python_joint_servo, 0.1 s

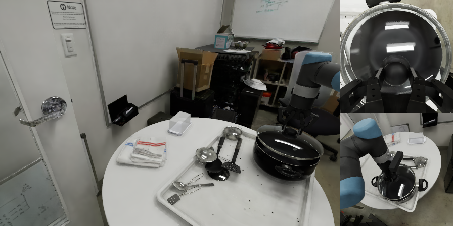R joints -216 -62 113 -139 -91 47, 515 -214 196, -3 0 -100, -99 -12 3, 42. Camera 432 600 604, 61 -64 -47, -71 -70 2
arm.servo_j([-3.771, -1.087, 1.966, -2.427, -1.586, 0.824])
arm.gripper.move(0.042)

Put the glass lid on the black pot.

arm.servo_j([-3.773, -1.084, 1.969, -2.424, -1.587, 0.822])
arm.gripper.move(0.002)
